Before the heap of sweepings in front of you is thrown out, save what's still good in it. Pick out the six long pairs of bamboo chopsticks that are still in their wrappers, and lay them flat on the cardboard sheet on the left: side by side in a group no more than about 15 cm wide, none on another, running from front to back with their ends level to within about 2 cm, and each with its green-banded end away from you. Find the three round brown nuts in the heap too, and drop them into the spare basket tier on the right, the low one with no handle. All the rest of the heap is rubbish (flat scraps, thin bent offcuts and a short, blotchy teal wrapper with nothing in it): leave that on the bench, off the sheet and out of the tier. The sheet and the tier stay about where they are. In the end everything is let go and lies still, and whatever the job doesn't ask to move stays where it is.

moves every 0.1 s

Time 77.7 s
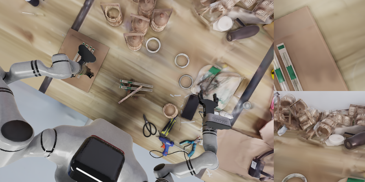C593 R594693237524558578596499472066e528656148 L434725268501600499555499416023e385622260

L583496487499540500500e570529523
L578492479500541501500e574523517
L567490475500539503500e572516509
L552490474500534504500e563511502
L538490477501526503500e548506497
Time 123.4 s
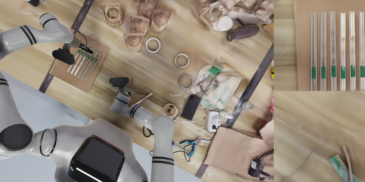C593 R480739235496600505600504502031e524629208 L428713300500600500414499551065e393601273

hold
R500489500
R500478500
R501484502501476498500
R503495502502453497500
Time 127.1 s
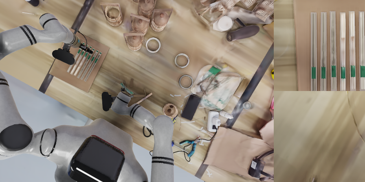C593 R478739232493600502498498600022e524629209 L428713300500600500414499551065e393601273

R500491500
R501482500
R501466502
R503454503
R503470504
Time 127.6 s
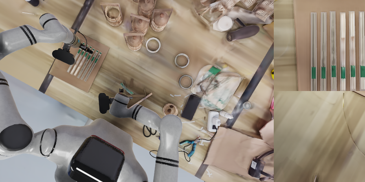C593 R477726232492600501498498600022e529622212 L428713300500600500414499551065e393601273

R505492503
R502500500
hold
hold
R514498496
R527497491
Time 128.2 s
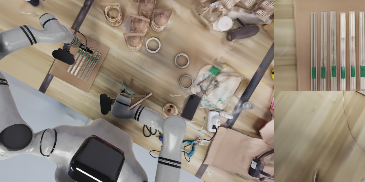C593 R481724231492600501498498600022e533621211 L428713300500600500414499551065e393601273

R535497490500501498490
R534497491
R533497490
R534497490
R534497490500500499490e529501482
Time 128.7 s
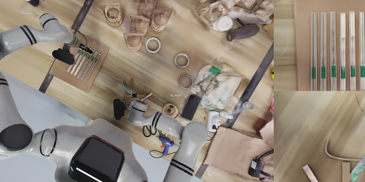C593 R498723225494600501498498600022e547618206 L428713300500600500414499551065e393601273

R534497490e527503480
R533498489
R533498489500501499490
R534498489
R533498489500501499490e522499476
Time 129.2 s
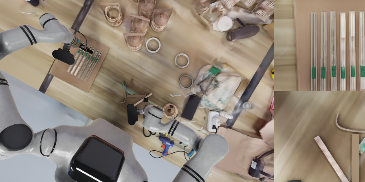C593 R514721219495600501497499600022e560616196 L428713300500600500414499551065e393601273

R534499489e521501474
R534500487499501498490
R534500488
R532500489
R533501488e516497472
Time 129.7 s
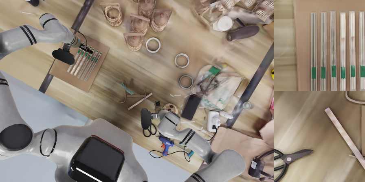C593 R531721213497600501497499600022e570613184 L428713300500600500414499551065e393601273

R533501488e514498471
R533501486499502499490
R533500487
R533502489500501499490
R534504488
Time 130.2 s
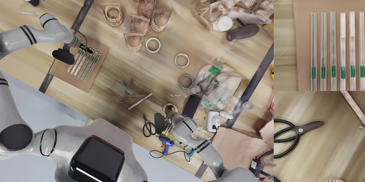C593 R547722207498600500497499600022e575611172 L428713300500600500414499551065e393601273

R525515490500502498490
R518525492e497519488
R505521496e495520492
R499513498
R497505501500500501514
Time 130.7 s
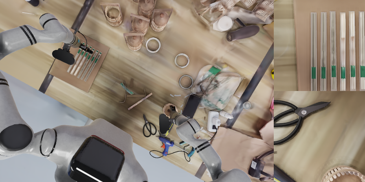C593 R553730204500600500498500600023e575615168 L428713300500600500414499551065e393601273

R499502501500500500509
R499501500500500500505
hold
hold
hold
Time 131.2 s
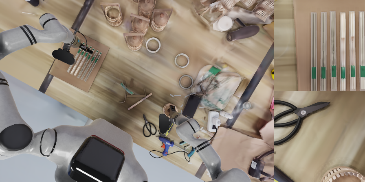C593 R553731205500600500498500600031e575614167 L428713300500600500414499551065e393601273

R500479500500500500507
R500458500500500500507
R517450501500500500533
R532451497500500499530
R540452496500502498518
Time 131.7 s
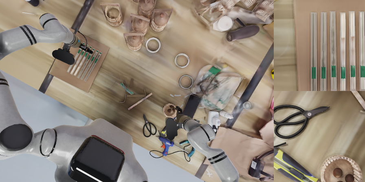C593 R559710204499600500497500600064e579600163 L428713300500600500414499551065e393601273

R541455496
R526474498
R510491499
hold
hold
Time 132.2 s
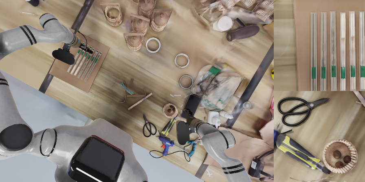C593 R567701203500600500499500600065e580591159 L428713300500600500414499551065e393601273

hold
hold
hold
hold
hold
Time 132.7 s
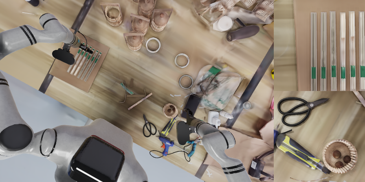C593 R567701203500600500499500600065e580591159 L428713300500600500414499551065e393601273

hold
hold
hold
hold
hold
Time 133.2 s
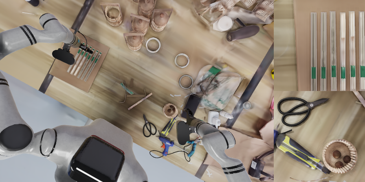C593 R567701203500600500499500600065e580591159 L428713300500600500414499551065e393601273

done
